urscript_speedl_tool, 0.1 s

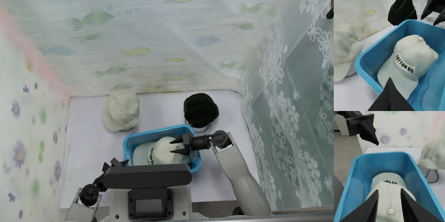R 30 1159 280, -93 36 -6, -7 -1 100, 35. L -167 1176 220, 57 46 68, 76 1 -65, 0. Camera 1408, 0 93 36, 100 0 0

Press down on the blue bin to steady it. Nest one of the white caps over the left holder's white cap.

speedl(in_tool([0.000, -0.001, -0.004, 0.00, 0.00, 0.00]), a=5) # right
rq_move(153) # right
speedl(in_tool([-0.003, 0.001, 0.004, 0.00, 0.00, 0.00]), a=5) # left
rq_move(255) # left
